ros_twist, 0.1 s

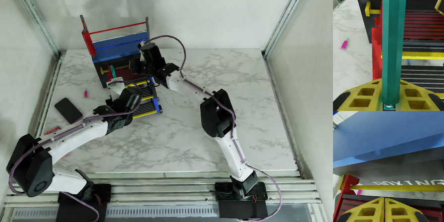R 505 129 186, 60 64 -49, 38 -76 -52, 0. L 343 173 187, 83 24 -50, 29 -96 1, 10. Camera -170 -5 946, 50 -1 -87, -1 -100 1

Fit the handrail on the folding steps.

right_twist: {linear: {x: 0.000, y: 0.000, z: 0.000}, angular: {x: 0.00, y: 0.00, z: 0.00}}
right_gripper: {position: 0.000}
left_twist: {linear: {x: -0.010, y: 0.004, z: -0.029}, angular: {x: 0.05, y: 0.06, z: 0.00}}
left_gripper: {position: 0.000}
